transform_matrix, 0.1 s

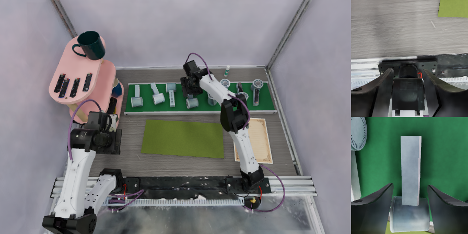R 494 -52 66, 44 15 -89, 22 -97 -5, 54. L 116 298 185, 34 -2 -94, -5 -100 0, 46. Camera -166 16 966, 49 2 -87, 0 -100 -2
right matrix: 0.872 0.218 0.438 0.494 0.170 -0.974 0.148 -0.052 0.459 -0.055 -0.887 0.066; gripper: 0.054
left matrix: 0.940 -0.047 0.338 0.116 -0.044 -0.999 -0.019 0.298 0.338 0.003 -0.941 0.185; gripper: 0.046

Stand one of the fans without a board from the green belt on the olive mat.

right matrix: 0.871 0.219 0.439 0.494 0.170 -0.974 0.149 -0.052 0.461 -0.055 -0.886 0.067; gripper: 0.055
left matrix: 0.940 -0.048 0.338 0.116 -0.044 -0.999 -0.019 0.297 0.338 0.003 -0.941 0.185
